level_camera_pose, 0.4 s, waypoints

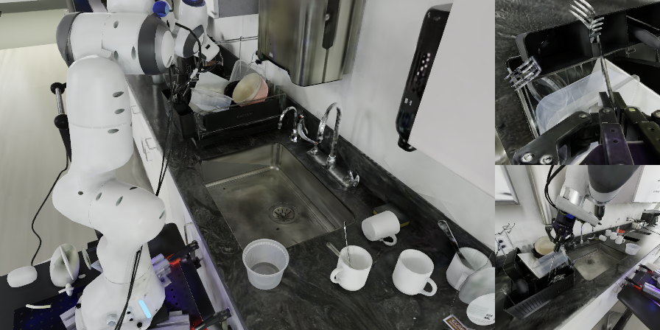R -207 513 1248, -14 90 42, -24 -44 87, 4. Camera 780, 0 59 81, 100 0 0
R448628562486590542476456587004

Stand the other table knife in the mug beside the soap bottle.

R458599552486591539477458588000
